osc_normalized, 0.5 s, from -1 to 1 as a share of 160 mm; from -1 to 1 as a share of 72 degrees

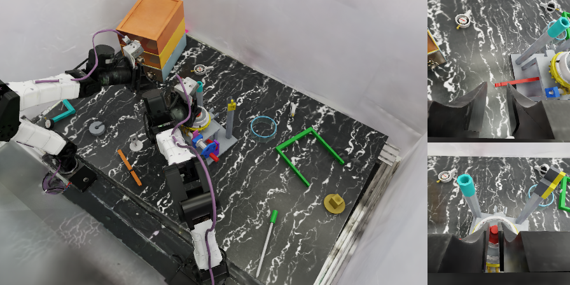R 364 34 189, 96 -2 -28, -1 -100 4, 13. L 358 228 174, 84 -38 -39, -29 -92 28, 30. Camera -167 -423 1105, 42 31 -85, 60 -80 1

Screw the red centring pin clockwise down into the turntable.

[-0.003, 0.006, 0.003, -0.002, -0.003, -0.045, 0.12, 0.000, 0.000, 0.000, 0.000, 0.000, 0.000, 0.33]
